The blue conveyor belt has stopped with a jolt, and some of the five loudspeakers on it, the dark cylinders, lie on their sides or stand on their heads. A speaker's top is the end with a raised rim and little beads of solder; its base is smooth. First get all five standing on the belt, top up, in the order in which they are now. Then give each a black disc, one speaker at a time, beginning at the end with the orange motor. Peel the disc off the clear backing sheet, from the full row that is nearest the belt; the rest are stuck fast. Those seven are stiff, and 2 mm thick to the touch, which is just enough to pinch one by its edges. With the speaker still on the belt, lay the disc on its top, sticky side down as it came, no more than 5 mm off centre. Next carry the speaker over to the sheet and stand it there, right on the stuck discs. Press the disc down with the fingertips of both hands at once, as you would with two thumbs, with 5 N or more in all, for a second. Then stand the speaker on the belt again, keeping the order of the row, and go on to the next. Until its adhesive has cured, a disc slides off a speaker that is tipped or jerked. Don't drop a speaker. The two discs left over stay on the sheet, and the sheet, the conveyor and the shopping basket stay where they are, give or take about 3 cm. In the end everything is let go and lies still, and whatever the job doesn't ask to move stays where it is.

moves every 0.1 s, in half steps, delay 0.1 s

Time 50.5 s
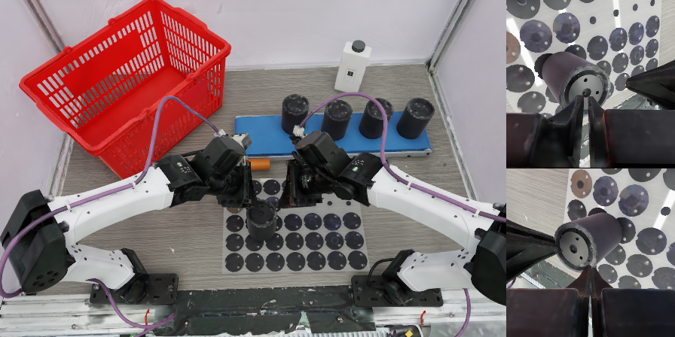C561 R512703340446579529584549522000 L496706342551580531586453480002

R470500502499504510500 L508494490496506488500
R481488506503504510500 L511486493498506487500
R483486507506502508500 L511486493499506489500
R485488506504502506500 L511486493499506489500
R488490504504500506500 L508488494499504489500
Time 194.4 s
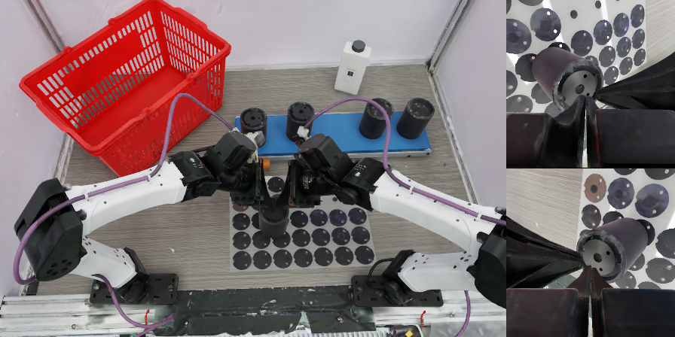C561 R512703341443576532582554518000 L505705343558577526582447478000

R500530500491500490500 L498532499492504510500
R500526500492500493500 L498524499495504509500
R502520501494500494500 L498520499496504507500
R505518497494500494500 L494516498496504507500
R508520496494500492500 L491520497497502509500
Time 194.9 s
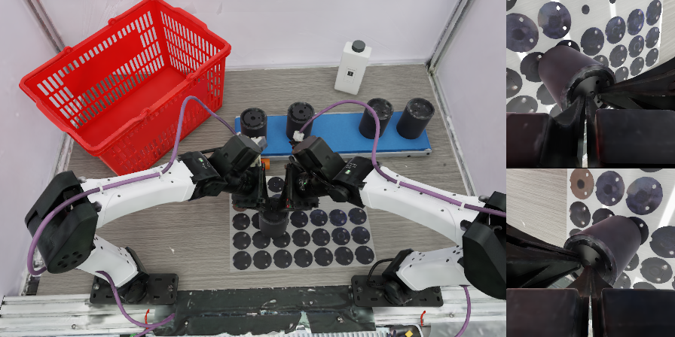C561 R512708341447580527585550515000 L505711343554581523584450479000

R513526494493500489500 L487526496494502511500
R516530491492500487500 L484532492494502513500
R516530491494500487500 L484532492494504513500
R516530491494500487500 L484532492494504513500
R516530491494500487500 L484532492494504513500
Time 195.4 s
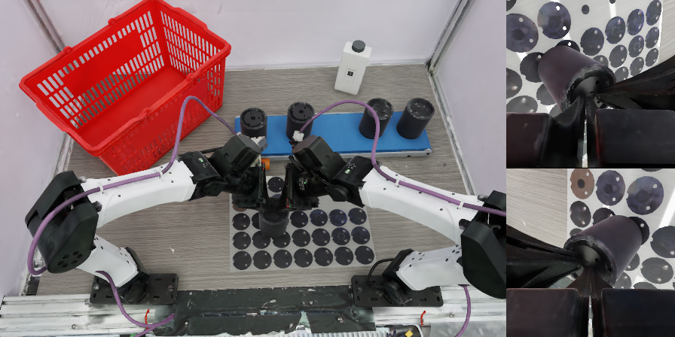C561 R512708341447580527585551515000 L505711343554581523584450479000

R516530491494500487500 L482532492494504513500
R516530491494500487500 L482532492494504513500
R516530491494500487500 L482530492494502513500
R516528491494500487500 L482532492494502513500
R516528491494500487500 L482532492494502513500
R516528491494500487500 L482530492494502513500
R518528491494500487500 L482530492494502513500
R518528491494500487500 L482530492494502513500
R518528491494500487500 L482530492496502513500
R516528491494500487500 L482530492496502513500
R516528491494500487500 L482530492496502513500
R516528491494500487500 L482530492496502513500
R516528491494500487500 L482530492496502513500
R518528491494500487500 L482530492496502513500
